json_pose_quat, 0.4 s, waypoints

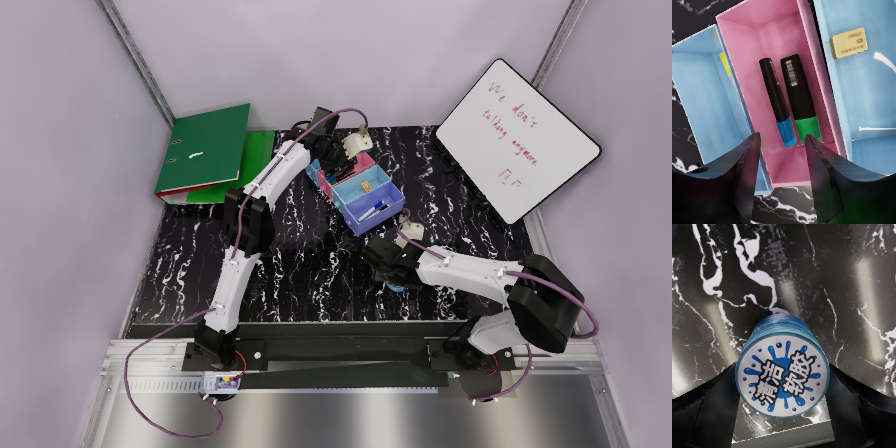R 193 -143 56, 53 -15 -84, -24 -97 2, 62. L 527 16 105, 41 -47 -79, -91 -28 -30, 35. Camera -193 -18 955, 52 4 -85, 0 -100 -4
{"right": {"position": [0.193, -0.143, 0.056], "rotation": [0.043, 0.951, -0.115, 0.282], "gripper": 0.062}, "left": {"position": [0.527, 0.016, 0.105], "rotation": [0.056, 0.733, -0.596, 0.322], "gripper": 0.035}}

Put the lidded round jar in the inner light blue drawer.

{"right": {"position": [0.235, -0.128, 0.116], "rotation": [0.028, 0.948, -0.072, 0.309], "gripper": 0.021}, "left": {"position": [0.493, 0.069, 0.138], "rotation": [0.057, 0.785, -0.526, 0.323]}}
